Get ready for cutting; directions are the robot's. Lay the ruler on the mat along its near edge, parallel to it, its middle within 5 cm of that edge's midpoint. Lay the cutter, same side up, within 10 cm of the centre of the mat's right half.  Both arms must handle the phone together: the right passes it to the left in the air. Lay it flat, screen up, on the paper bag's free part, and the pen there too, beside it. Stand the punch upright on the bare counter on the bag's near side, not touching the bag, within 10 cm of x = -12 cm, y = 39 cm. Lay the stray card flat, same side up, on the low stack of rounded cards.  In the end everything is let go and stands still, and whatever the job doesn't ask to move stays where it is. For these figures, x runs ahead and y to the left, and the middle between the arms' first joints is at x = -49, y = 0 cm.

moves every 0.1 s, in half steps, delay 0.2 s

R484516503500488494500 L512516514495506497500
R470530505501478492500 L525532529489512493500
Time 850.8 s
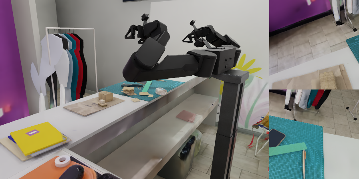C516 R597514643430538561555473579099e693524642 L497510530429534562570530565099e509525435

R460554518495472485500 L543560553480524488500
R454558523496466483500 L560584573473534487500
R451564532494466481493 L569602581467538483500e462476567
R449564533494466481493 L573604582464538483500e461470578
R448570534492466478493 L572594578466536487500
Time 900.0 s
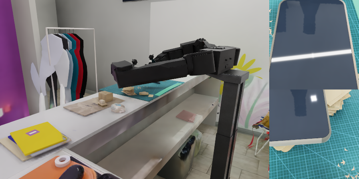C516 R528579622440560448435500576097e626522653 L502582589551560562578499438072e490542487

R575520544499540493493 L435496408503454497490
R576518543496540493489e595514503 L435508411502454499490
R573520548496542493493e591516499 L433504410503454500490
R572520547496542495489 L426500410503452500490
R572526544496542493493 L426502410503452500490
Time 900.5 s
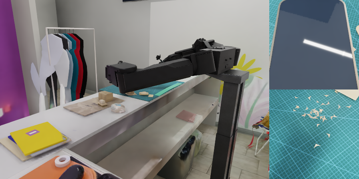C516 R544582642427565479473501596076e651522655 L478581567516560579598500480072e495539459

R572528544496542493489 L426502410503452500490
R570528545496542493492 L427502412502452499490
R572532547494542492488 L425502412502450499490
R572534547495542491493 L426504413501452502490
R570534548495542491490 L427506412501452502490
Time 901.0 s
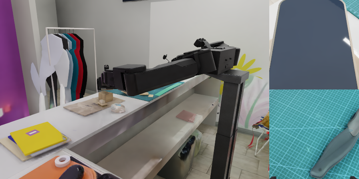C516 R558583659425566509512500599059e666524653 L458583546482560578597500522072e502536443

R566532544496540493494 L425508412502450499490
R552530530496530493493 L430518415499452498490
R539528514495520494500 L431526419499450498490
R521524500496510495500 L444550435500464500490
R512520490 L457570447500478500490
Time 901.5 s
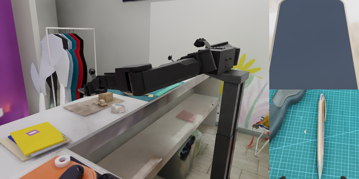C516 R574587675437569536549499587043e674525651 L436585523446558560574500567072e507534436

R508518485 L474578464497488497490
R508518485 L486570483497494497490
R508518488 L493546498
R508518488 L497532500
R506514492 L496520495
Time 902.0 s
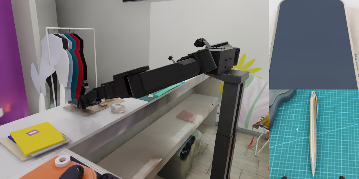C516 R575588676438569538552499586042e675525651 L429600514437558551564500577072e506536438

R505508496 L496516495
R503504497 L496512498
L497512500
L499508498
L499506498
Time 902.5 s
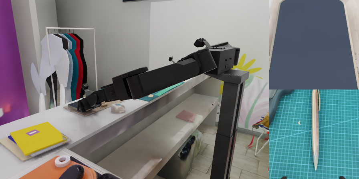C516 R576590674439570537552500586042e675525651 L429603513437558551563500577072e505538439

L499504498
L499504498
L499504498
L499504498
hold
hold
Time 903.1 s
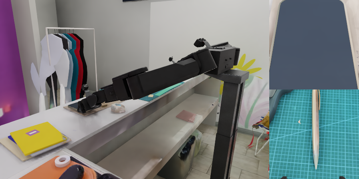C516 R576590674439571537552500586042e675526651 L429604513437559551563500577072e505538439

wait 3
R482514513 L500500500500500500519
R464530523 L500498500500500500519
R447548540 L500498500500500500517
R433554544 L500498500
R454550542 L500474500
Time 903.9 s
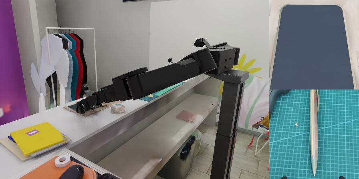C516 R573594676439570536552501586042e671527652 L429604513437558551563500578088e505538439

R476544534 L500450500
R490532519 L498418504
R496526517 L497388505504502505500
R491516508 L497400505504502505500
R490510503 L501422507502502506500
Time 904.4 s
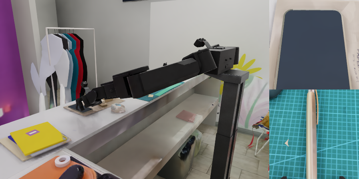C516 R565604682439571537552500585042e660531655 L429598513439561550563500578089e506536438

R493508504 L504458505
R494508505 L504474505
R494506505 L503486500
R494506505 L503486500
R493506504 L503486500
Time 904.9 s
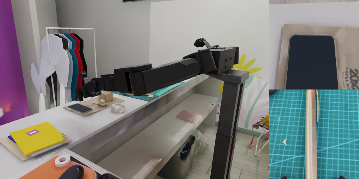C516 R565606682439570537552500585042e659532655 L428587513438560551563499578089e508533435

R493506504 L503486500
R493506504 L500488500
R494506502 L501492502
R496506501 L500496500
R496506501
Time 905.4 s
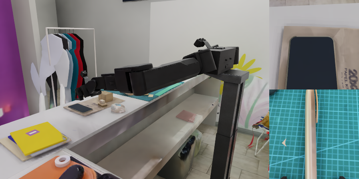C516 R565606682439570537552500585042e659532656 L429586513438559551563500577089e508533435

R496506501
R496506501
R496506501
R496506501
R496506501
R496506501
R496506501
R496504501
R496504501
R496502501499498498460
R496502501499498498460
R493504495499498498473
R493502495500498500492
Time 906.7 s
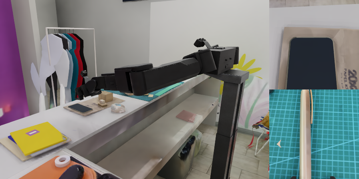C516 R565606683439570537553500585018e659532656 L429586513438559551563500577089e508533434

R493502495500498500493
R496502495500498500493
R499478498 L517496520499510498500
R499454498 L534492537497520500500
R495416497 L559486566494534500493
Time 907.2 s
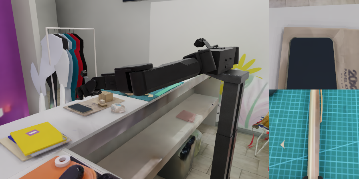C516 R564606683439571536552500585008e659532655 L429586514438560551564500577089e508533434

R489382493502500506493 L581486586492546499493
R483388483504488507493 L590482602493552498490
R472412464505474509493 L595486608492554497495
R462446443505464506493 L596484613492554499492
R453460432504456505493 L596484610492554499494
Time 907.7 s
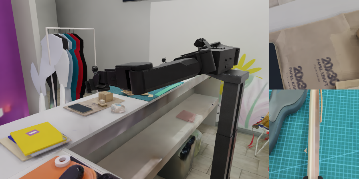C516 R562592678439573530546501589008e661526655 L444582529458565564586505551078e507532436

R448470426504454505493 L597482607493554498491
R441470424505454506493 L594482607493552498495
R442472426505454506493 L592482605492552499492
R443470436505456506493e459502504 L591484604492552499494
R444472440505458506493e453502503 L587486602492550497491
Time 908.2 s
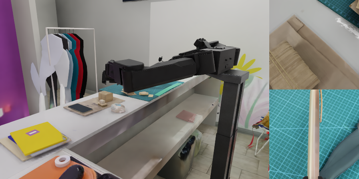C516 R551588656431572502505503600008e656524655 L468578553491571570600507505065e499534449

R440474439502458506493 L583490597490548495495
R443484433503456503493 L583492597489550496492
R440482436504458505493 L584490599489550496495
R441482437504458505493 L579498596487548498491
R441482437504458505493 L575508591487546498494
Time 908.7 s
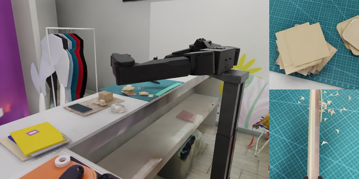C516 R539586635436572472462503593008e641524655 L491573577524577560591505458051e491533473

R441482440502460506493 L560530580492528497500e500518611
R442482444502462506493 L548546569495512497500e504532581
R452486465504474505493 L539552546497504497500
R462488480504484505493e454510486 L532560531496500495500
R479488500501494504493e483510496 L525546520
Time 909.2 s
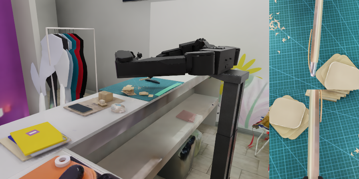C516 R528584615452571449429503570008e621523652 L507574596538580546575503434043e489534499

R488490510 L526536518
R495490515 L516528513
R495488512 L515524508
R495488512 L512522508
R495488512 L512520508
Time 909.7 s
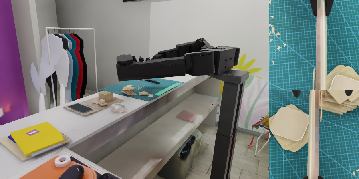C516 R524584612455571446425502566008e615525650 L510581600538580546575502434043e490538503

R497490508 L512518505
R497494505 L511518504
R498496504 L511516504
R498496504 L511516504
L511516504
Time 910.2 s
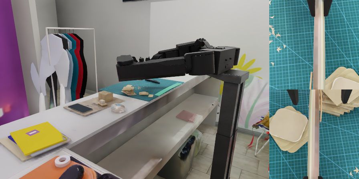C516 R524583613454571446425502566008e616525650 L511582600538580546575502434043e490538504

L510516502
L507512502
L501506502
hold
hold
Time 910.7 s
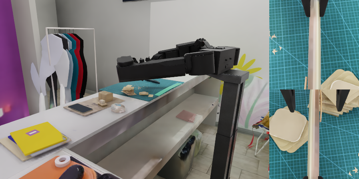C516 R524583613454571446425501566008e616525650 L512584601539580545575501434043e490540504

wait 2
L502504499500502500500
L502504499
L502504499500502500460
L502502499500502500460
L500500500500500500473
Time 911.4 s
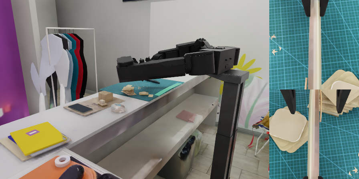C516 R524583613454571446425501566008e616525650 L512584601540580545575500434035e490540504

L500500500500500500490
L500500500500502500490
L500500500500500500490
hold
hold
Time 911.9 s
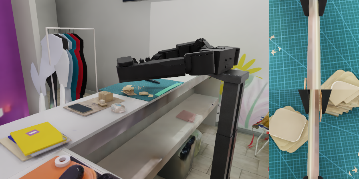C516 R524583613454571447425501566008e616525650 L512584601540580545574500433012e490540505

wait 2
R500500500500500500533
R500498500500500500533
R500498500500500500525
R502498499500500500506
R519492516 L483488480
R534482531 L466476463
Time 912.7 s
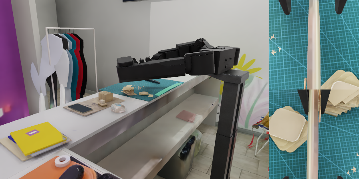C516 R524583613454571447425501566039e617524651 L512584601540580545574500433012e490540504

R564468556 L437466438500494500490
R584462562 L421462426501490502490
R604462561 L415466425503470503490
R612468551 L419476430503452503490
R616468543 L434488420501452502490
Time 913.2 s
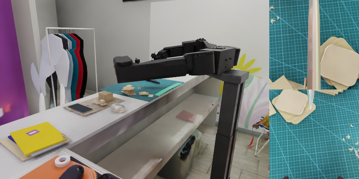C516 R537576626453571448426500567039e630521653 L501582589538580546578499438012e489538493

R617470542 L445494423503454500490
R605476539 L446504425503454500490
R592480534 L444512422500454500490
R567486519 L441508422500454500490
R547490515 L441504424501454502490
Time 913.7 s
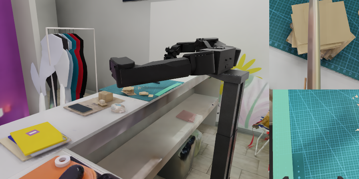C516 R565567640452571448426500567039e656517654 L481581570512580559598500481012e492536467

R523498502e516508500 L439506423501454502490
R506504498e504510502 L441506424500452500490
R499504493 L438506424500452500490
R499510493 L440504427501454502490
R499510493 L438506427501452502490
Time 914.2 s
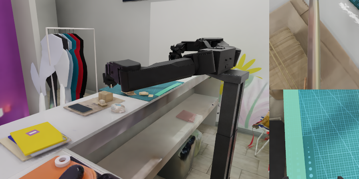C516 R573564644453571448426499567039e664517653 L462584550484580557596500527012e498535451

R499510493 L438508427502452499490
R500506494 L444516435502452499490
R499502496 L448524439502450499490
L461546452502466499490
L470562462500482500490
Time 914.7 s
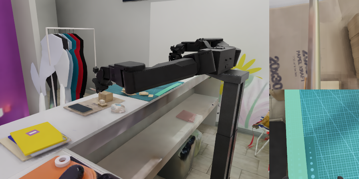C516 R573565643453571447426500567039e663518653 L445587532459580544574501568012e502535444

L480570470497490497490
L487566479497494497490
L495548491
L500536500
L501524504
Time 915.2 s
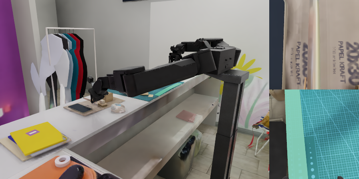C516 R573565643453571447426501567039e663518653 L439599525452579539564501577012e502537444

L500520500
L500516500
L501516502
L503512503
L503510500
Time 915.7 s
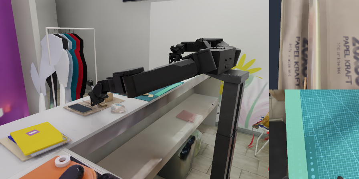C516 R573565643453571447426501567039e663518653 L439604525452579539564501577012e501539445

L501508502
L501508502
L501506502
L501506502
L500506500
hold
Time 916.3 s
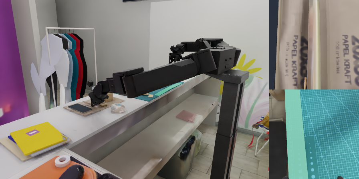C516 R573565643453571447426501567039e663518653 L440604525453579539564501577012e501539445

hold
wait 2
L500500500500500500514
L501498502500500500511
L501498502500500500508
L501496502
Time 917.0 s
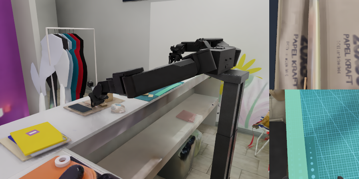C516 R573565643453571447426501567039e663518653 L440605525453579539564501577016e501539446

L501478502
L501458502
L506424495
L512392492504502505500
L520386480505502506500
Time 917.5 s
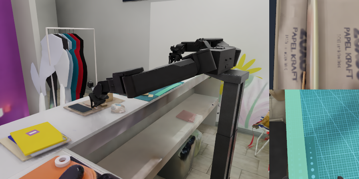C516 R573565643453571447426501567039e663518653 L441604524456582537564500577021e501538445

L526400475505500506500
L530426480504502505500
L524438488505502506500
L513458497504502505500
L506470500
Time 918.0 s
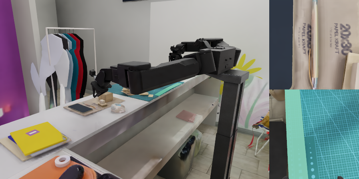C516 R573565643453571447426501567039e663518653 L446587519455581537564501577021e506532437

L500476503
L500476503
L500476503
L500476503
L499482498
L500492497
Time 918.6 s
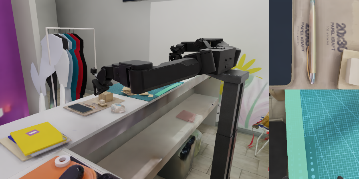C516 R573565643453571447426501567039e663518653 L447584519455581538565500576021e508531435

L500496500
hold
hold
hold
hold
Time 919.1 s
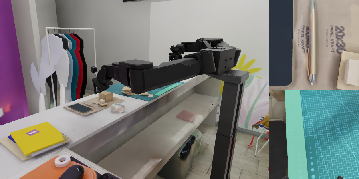C516 R573565643453571447426501567039e663518653 L447582519454580538565500576021e508531435

hold
hold
hold
hold
hold
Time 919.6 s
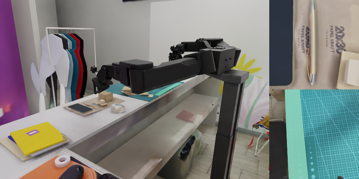C516 R573565643453571447426501567039e663518653 L447582519454580538565500576021e508531435

hold
hold
hold
hold
hold
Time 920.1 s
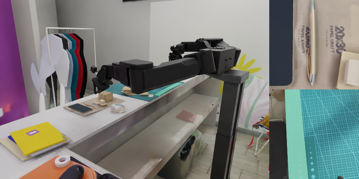C516 R573565643453571447426501567039e663518653 L447582519454580538565500576021e508531435

hold
hold
hold
hold
hold
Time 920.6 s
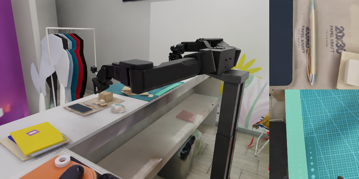C516 R573565643453571447426501567039e663518653 L447582519454580538565500576021e508531435

done
